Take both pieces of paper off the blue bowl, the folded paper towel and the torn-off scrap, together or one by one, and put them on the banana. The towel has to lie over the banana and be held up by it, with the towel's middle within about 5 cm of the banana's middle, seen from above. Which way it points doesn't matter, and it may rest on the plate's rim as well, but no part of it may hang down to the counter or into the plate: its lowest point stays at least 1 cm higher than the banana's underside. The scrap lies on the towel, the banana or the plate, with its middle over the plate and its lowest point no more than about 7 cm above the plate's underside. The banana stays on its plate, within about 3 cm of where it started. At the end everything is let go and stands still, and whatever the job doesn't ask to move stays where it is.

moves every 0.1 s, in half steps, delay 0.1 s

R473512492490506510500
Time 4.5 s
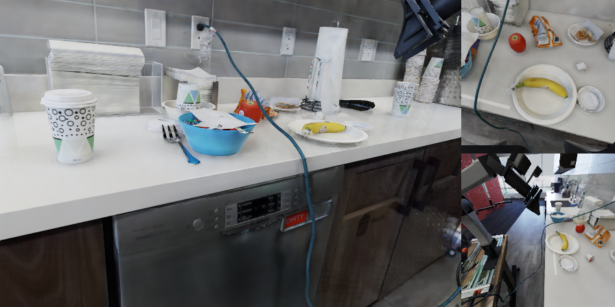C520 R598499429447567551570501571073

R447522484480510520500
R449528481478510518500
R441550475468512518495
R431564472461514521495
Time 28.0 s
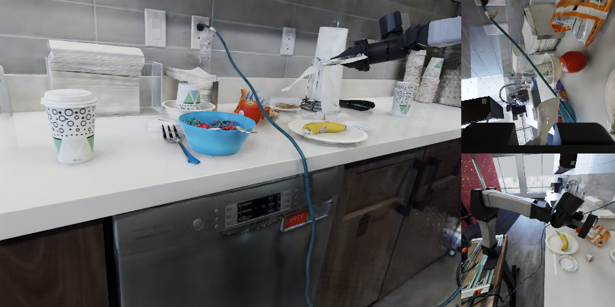C520 R569505461404525511524596490008

R521478516512478507493
R516480515512482507493
R514478511512484507493
R513478510511486506493
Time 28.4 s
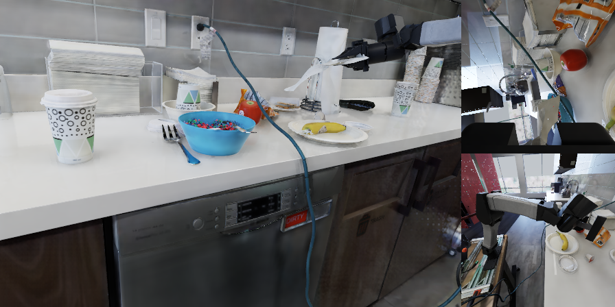C520 R572505465403525502524597492008

R514478511511486506493
R514480511511488506493
R513480510512490507493
R511480506511492506493
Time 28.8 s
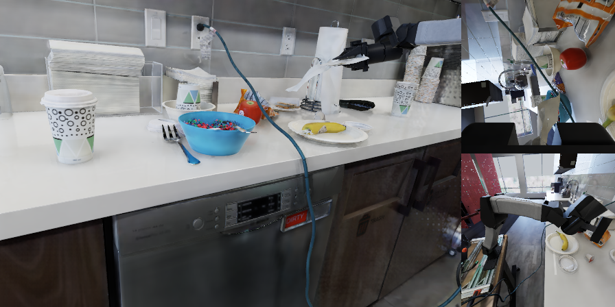C520 R573505467403524498524597494008

R506478502508494506493
R504478501508496506493
R504478501508496506493
R504480501506496505493
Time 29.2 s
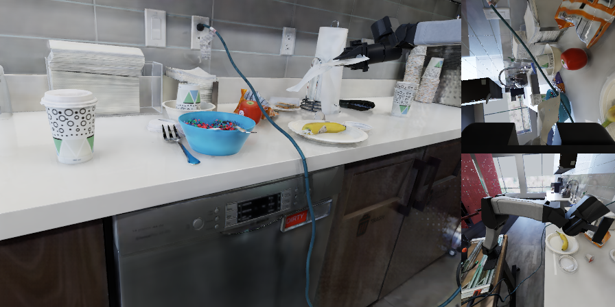C520 R573505467403523496524597496008

R504482501505498504493
R504488501
R503496500
hold
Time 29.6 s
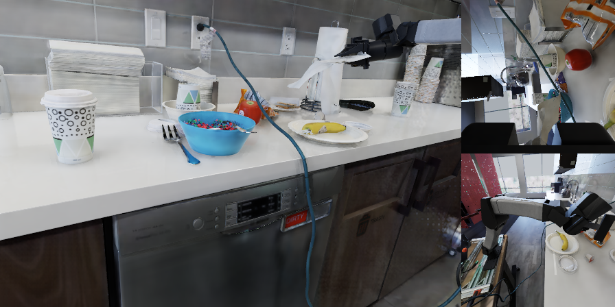C520 R574503467402522496522598498008

hold
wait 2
R499530502
R499560502500500503493
R498572499
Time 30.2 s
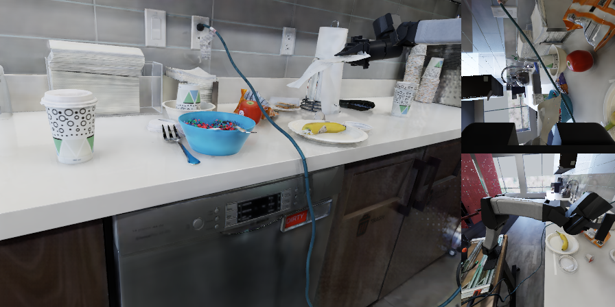C520 R574504468402520496520598502008

R502582491488500499493
R502574491493500502493
R503564490492500501493
R503572487487502500493
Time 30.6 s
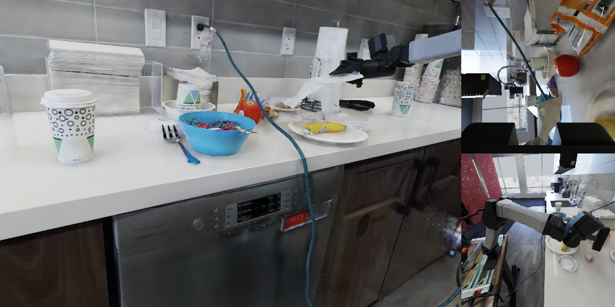C520 R573517469402519496519598503008

R500576490490500500493
R500570490486500499493
R502576491486500495493
R502582491486502492493
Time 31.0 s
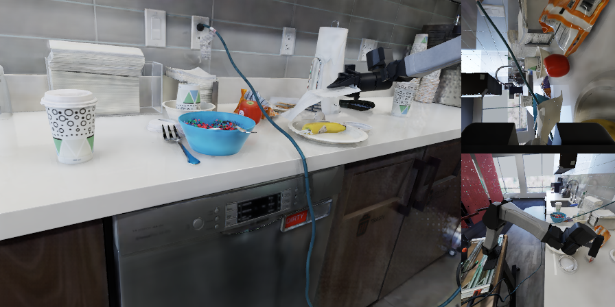C520 R573526469402518496517598504008

R503576492489502491493
R509572495493502482493
R514564498497502478493
R515554509506502476493
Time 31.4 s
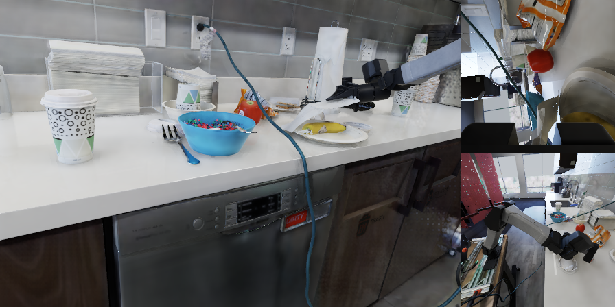C520 R574535466403523493524597495008

R510538520516502482493
R510528520519502482493
R509528517516502482493
R509532517515502481493
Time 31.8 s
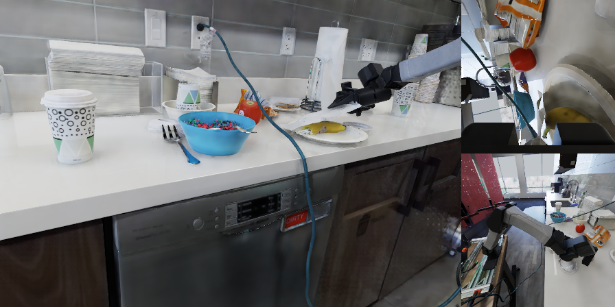C520 R576539467406533492533594495008

R509534517512504481493
R511536516510504480493
R512532514508504481493
R507526513508504486493
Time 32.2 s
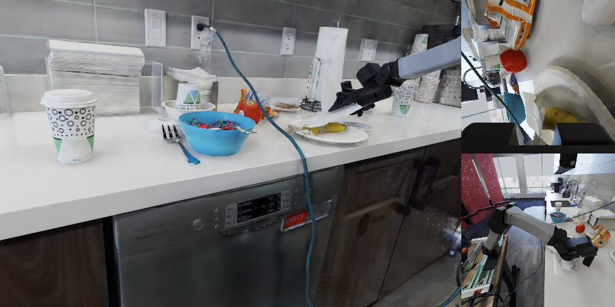C520 R578542467409540493540592497008

R505522514507504491493
R504520511505504494493
R503518510503504492493
R503518510502504494493
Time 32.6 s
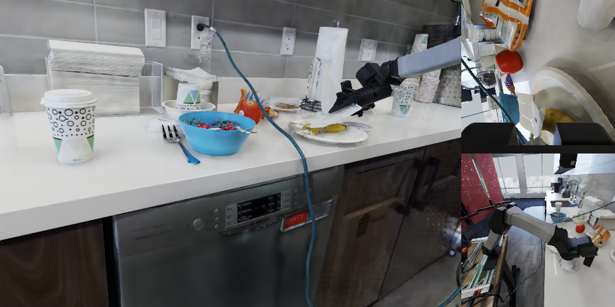C520 R578543468410542494542591499008

R503516510502504494493
R502514507502502494493
R502510507
R502508504
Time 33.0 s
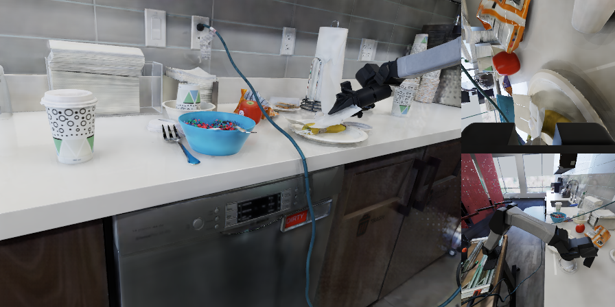C520 R578544468410544494544590500008

R503506502
R502504501
hold
hold
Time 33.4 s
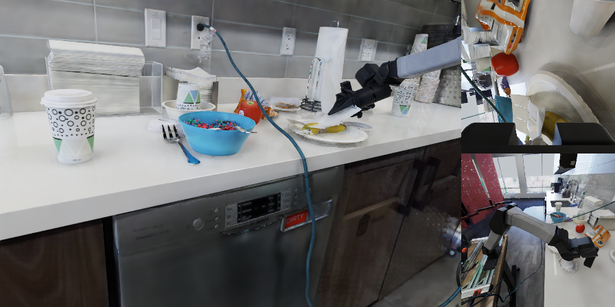C520 R578545469411545495545589501008

hold
R500502500500502500514
R500502500500500500511
R501502498499500502510
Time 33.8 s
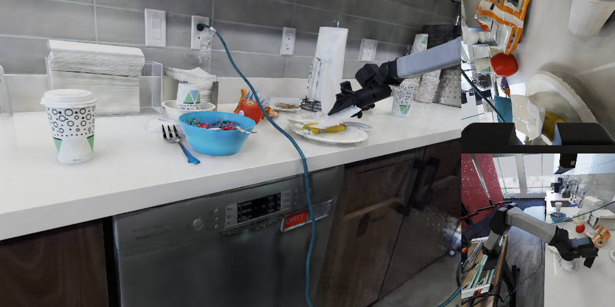C520 R579545469411545496545589501015

R499498494
R498496493
R496496492
R496496492
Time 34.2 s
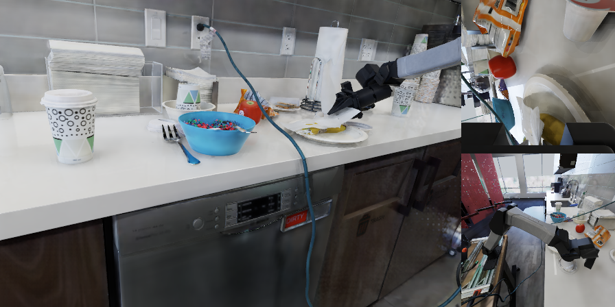C520 R579546470411546497546589501017

R519492492
R541490493
R561488497
R570484501
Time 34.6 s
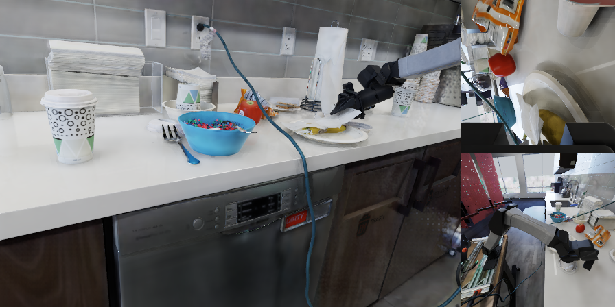C520 R582546469411546495546589498017

R570478501508498503500
R566472500510496503500
R560462501512496504500
R558452507518494506500
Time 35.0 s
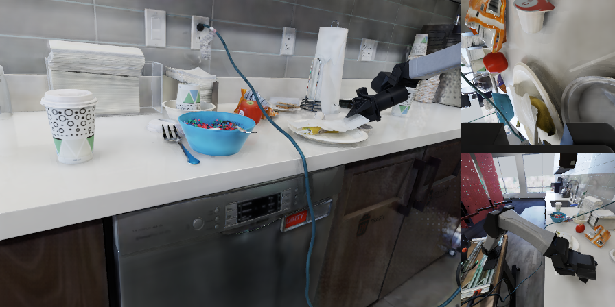C520 R595546469412547494547588492017

R557426511521494506518
R556410513521496506518
R552404515521496506523
R549406512518496506512
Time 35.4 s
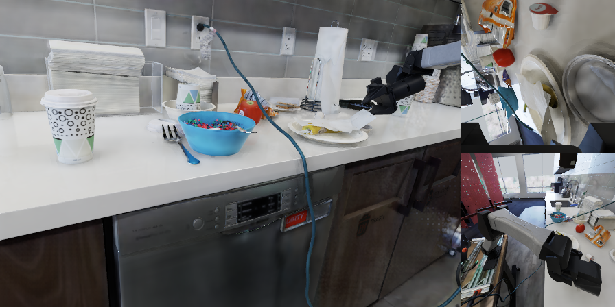C520 R605536469411546494547588493040

R531440512516496505508
R514474511518496503500
R501494506510496503500
R497498500504496501500
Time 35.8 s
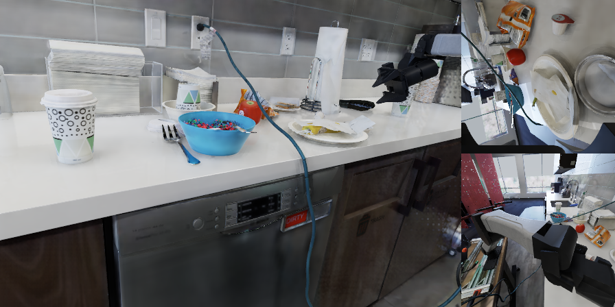C520 R610526471411545496545589498049

R497494500
R497490500
R497490500
R498494499
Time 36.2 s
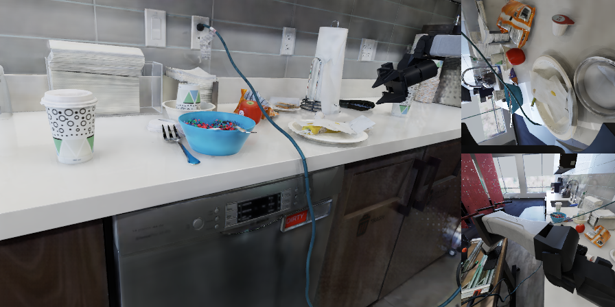C520 R610527471411545496545589500049

R498496499
hold
hold
hold
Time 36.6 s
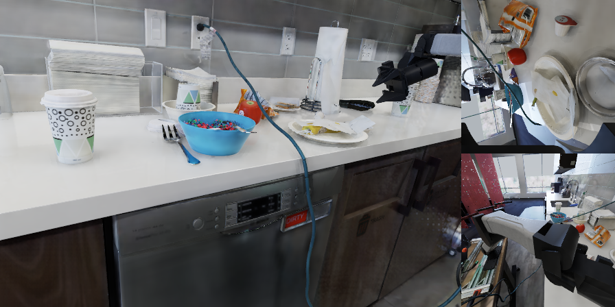C520 R610526471411545496545589500049

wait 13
R507518501502500494500
R516536502506502489500
R514536501506502489500
R518538493505502484493
R519522495511502483493
